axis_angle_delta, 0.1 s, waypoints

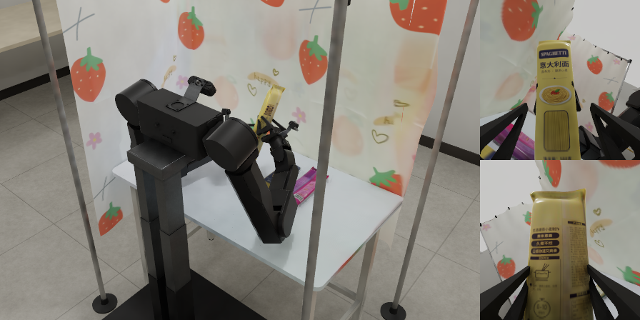R 429 -3 274, 35 79 51, 84 -3 -54, 74. L 397 51 239, 32 -77 54, -87 -1 50, 99. Camera -909 -1002 1225, 63 53 -56, 64 -76 0

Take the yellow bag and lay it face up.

right position: -0.2 0.1 1.9; rotation: 0.58 -0.81 0.08 2.7; gripper: 3.4
left position: -0.1 -0.6 0.4; rotation: -0.93 -0.20 -0.30 1.2; gripper: 10.0
